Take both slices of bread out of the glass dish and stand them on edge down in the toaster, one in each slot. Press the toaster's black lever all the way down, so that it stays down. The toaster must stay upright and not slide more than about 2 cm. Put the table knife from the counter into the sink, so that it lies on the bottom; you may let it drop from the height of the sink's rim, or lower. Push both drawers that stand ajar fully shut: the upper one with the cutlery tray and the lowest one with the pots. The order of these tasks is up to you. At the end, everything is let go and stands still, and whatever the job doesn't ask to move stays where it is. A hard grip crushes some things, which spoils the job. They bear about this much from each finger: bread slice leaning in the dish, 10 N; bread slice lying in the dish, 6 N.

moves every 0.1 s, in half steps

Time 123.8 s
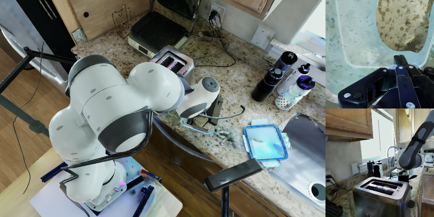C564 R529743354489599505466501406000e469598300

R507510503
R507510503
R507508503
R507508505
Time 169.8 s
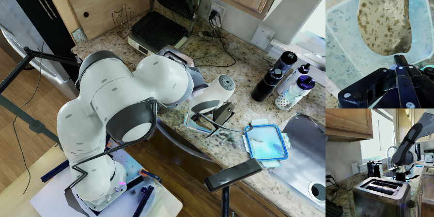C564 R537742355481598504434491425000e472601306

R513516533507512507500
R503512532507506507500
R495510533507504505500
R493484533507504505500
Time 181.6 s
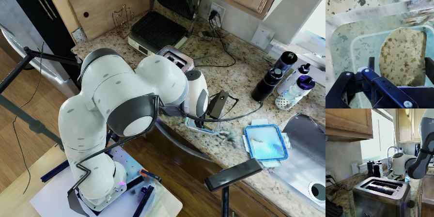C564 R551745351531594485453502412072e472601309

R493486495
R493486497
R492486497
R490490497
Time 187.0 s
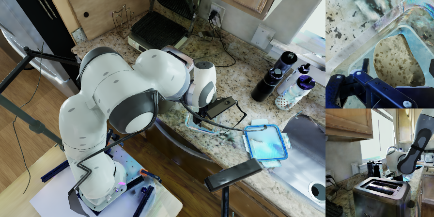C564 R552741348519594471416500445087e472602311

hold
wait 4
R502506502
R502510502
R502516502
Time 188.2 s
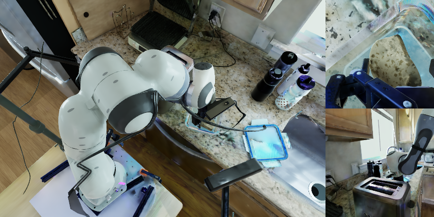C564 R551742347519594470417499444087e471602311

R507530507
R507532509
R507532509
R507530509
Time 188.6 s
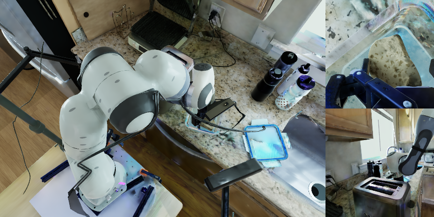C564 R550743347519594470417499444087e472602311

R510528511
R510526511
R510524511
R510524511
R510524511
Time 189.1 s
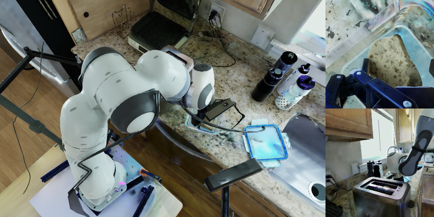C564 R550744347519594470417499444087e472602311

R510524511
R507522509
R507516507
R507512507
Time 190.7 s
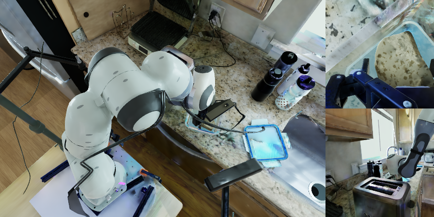C564 R552747348519594472417500445087e475605313

R490490501500482500500
R488490502500476502500
R488494502500472502495
R488494504503468504495
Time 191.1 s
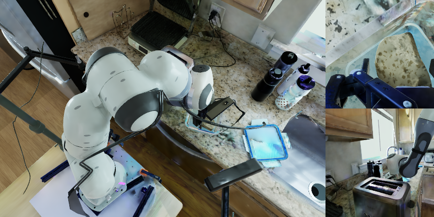C564 R552746349523593472422500438084e474604312

R489496506503468504493
R490498503503466506500
R492498501503472504495
R492500499503478504500
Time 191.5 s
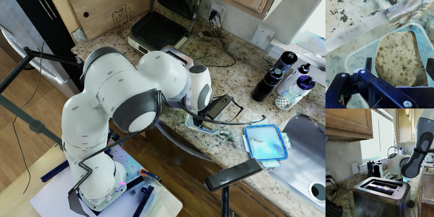C564 R552746350525593474430499428078e473603312

R494500499503486504500
R493500497503490504500
R495500497503492504500
R495500497503492504500
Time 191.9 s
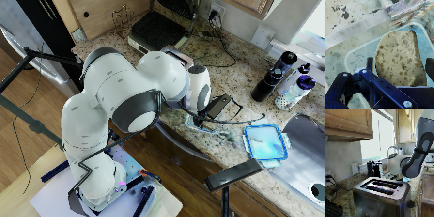C564 R551746350526593475433499426077e473603312

R495500497503494504500
R495498497
R496498501
R496500501
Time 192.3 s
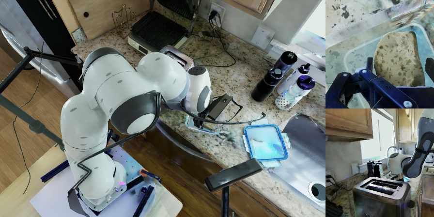C564 R551745349526594477435499424077e473602311

R496500501
hold
hold
hold
R499502504502492500500
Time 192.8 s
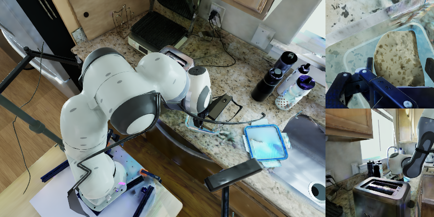C564 R551745349525594477435499424077e473602310

R499502506502484500500
R497502507502476500500
R499500504500474498500
R500498502498474498495
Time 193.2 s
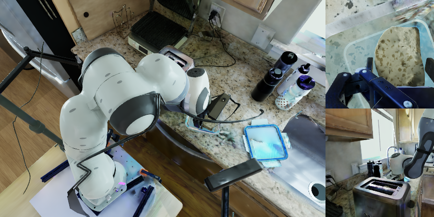C564 R550746350526595480442499418077e472602310

R502498502496474499495
R502498502496478499494
R504498501498484498500
R506498501497490496500
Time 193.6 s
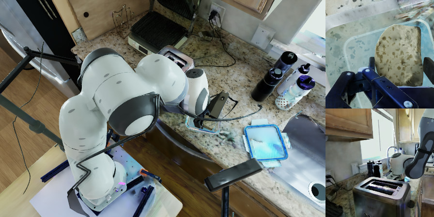C564 R549746350527595481450497414071e472602310

R500500500500500500500
hold
hold
hold
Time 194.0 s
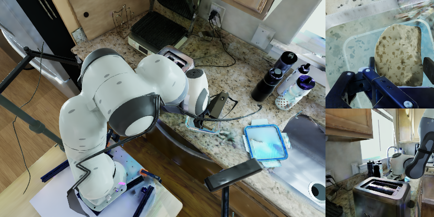C564 R549746350527595482450497413070e472602309

hold
hold
hold
hold
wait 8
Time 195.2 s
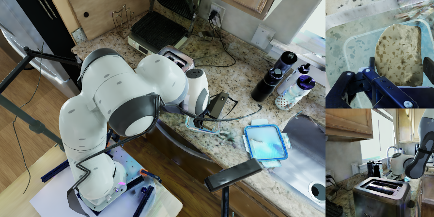C564 R549746350527595482449498414070e472602309

hold
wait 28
R502500500500494500500
R502500500500488500500
R504500499500484500500
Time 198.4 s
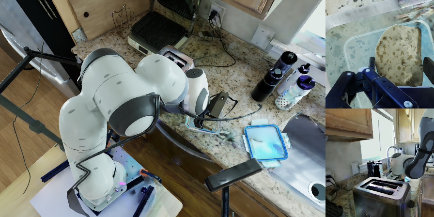C564 R550746350527594481451497413070e472602309

R504500501500482500500
R502500502502484502505
R502500500502488502505
R502500500502490502500
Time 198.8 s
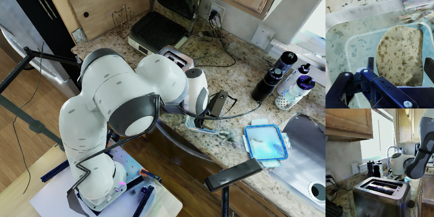C564 R550746351528594482454496411074e472602309

R502500498502492502500
R502500498502492502500
R502500498504494501500
hold
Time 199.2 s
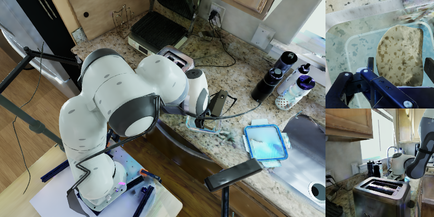C564 R550746351529594483457497410074e472602309

hold
R498500498
R496500499
R494500499500502500492
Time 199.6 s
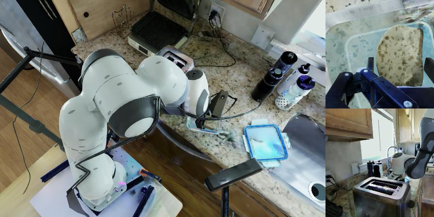C564 R551746351529594484458497409074e472602309

R494500499500502500492
R494500499500502500493
R495500497
hold
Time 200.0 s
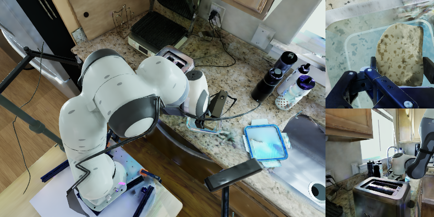C564 R550746351528595484458497409067e472602309

R500500500500500500500
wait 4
R502500502
R505500503
R507500503
R507500503
R507500503
R507500505
R507500505
R507500505
R507500505
R507502503
R505502503
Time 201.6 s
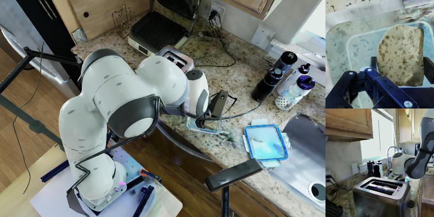C564 R551746351529594485458498409067e472602309

R502504502
R502504500
R500506500
R500506500
R500506500
R500506500
R500506500
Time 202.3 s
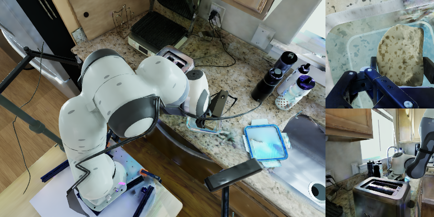C564 R551746351529595485458498409067e472602309

R502504500
hold
hold
hold
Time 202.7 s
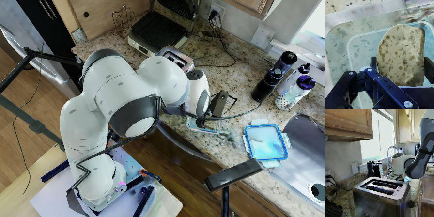C564 R551746351528595484458498409067e473602309

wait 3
R498500498
R498500498
R497498496
R497498494
R495498495
R495498495
R495498495
R495498495
R495498495
R495498495
R495498495
R495498497
R495498497
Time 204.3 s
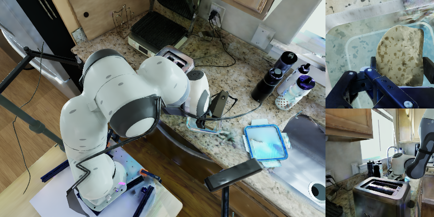C564 R551746351528595484458497409067e473602309

R496498499
R498496498
R498496498
R498496500
R498496500
R498496500
R500496500
R500496500
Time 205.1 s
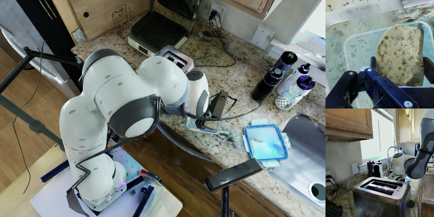C564 R551746350528595484458497409067e473602309

hold
hold
hold
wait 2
R502500502500500500505
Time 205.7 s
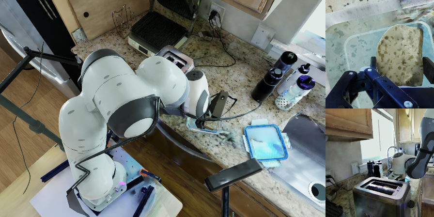C564 R550746350528595484458497409067e472602309

R502500500500500500505
R502500500500500500505
R500502500
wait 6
R500502500500500500493
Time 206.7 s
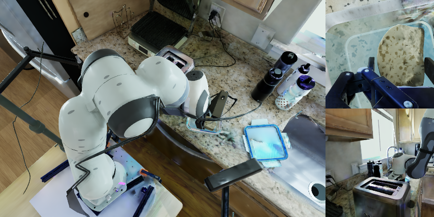C564 R551746350528595484458498409072e472602309

R500502500500500500493
R500502500500500500494
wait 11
R500498502
R500496502
R500494502
R500492502
R500488502
R500484502
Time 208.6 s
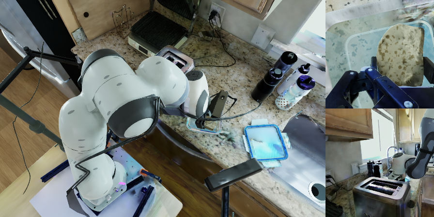C564 R550746350528595485458498409066e472602309

R500484502
R500484502
R502484500
R502484500
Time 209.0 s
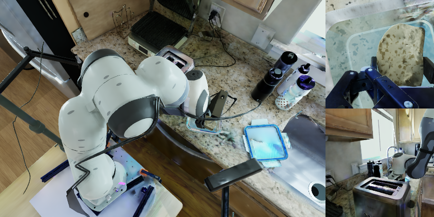C564 R550745351529595485459498409066e472601308

R502486498
R500490498
R495496497
R495500497
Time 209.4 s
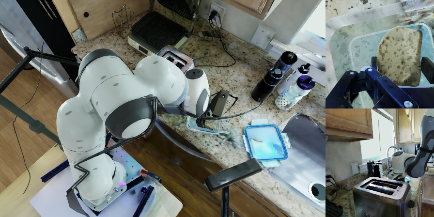C564 R551744351529594485458498409066e471601308

R495502497
R496504499
R496504499
R498502498
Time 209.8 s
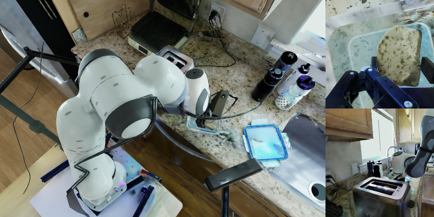C564 R551744351528595484458498409066e471601308

R498502500
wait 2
R500502500500500500505
R500500500500500500505
R500500500500500500505
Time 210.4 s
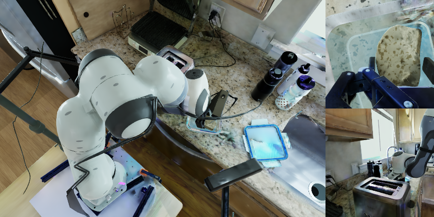C564 R550744350528595484458498409071e471601308

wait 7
R500502500
R502506500500498500500
R502508500
R502510500
R504512499
R504514499
R506514499
R506516499
R506514499
R506514499
R508514501
R508514501
R508514501
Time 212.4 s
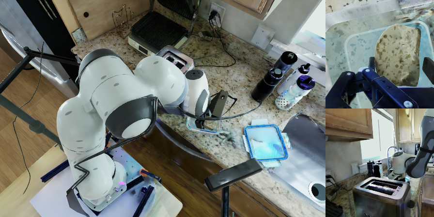C564 R550745350528595484458497409071e471601308

R508512503
R508508503
R507504503
R507500503
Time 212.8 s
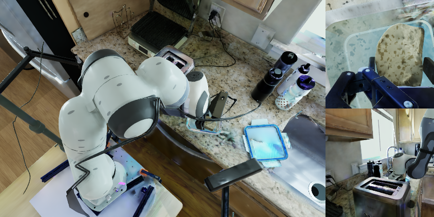C564 R550746350528595485459497409071e472602308

R507498503
R505498503
R503498504
hold
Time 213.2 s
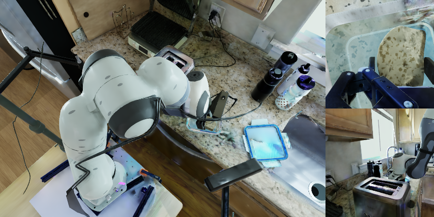C564 R551746350528595485460497409071e473602308

hold
hold
hold
R498500500500500500495
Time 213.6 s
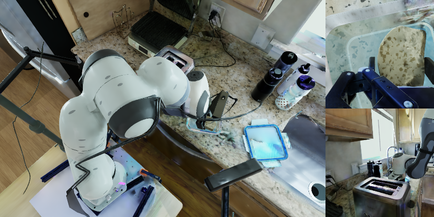C564 R551746350528595485459498409071e473602308

R498500500500500500494
R498500500500500500495
hold
hold
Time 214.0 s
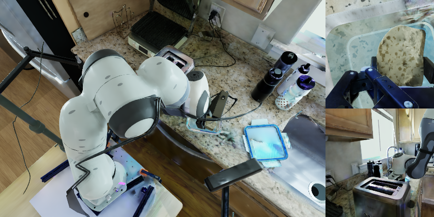C564 R551746350529595485459498409065e473602309

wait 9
R500500498
R497500496
R497500496500500500505
R497500496500500500505
R497500496500500500505
hold
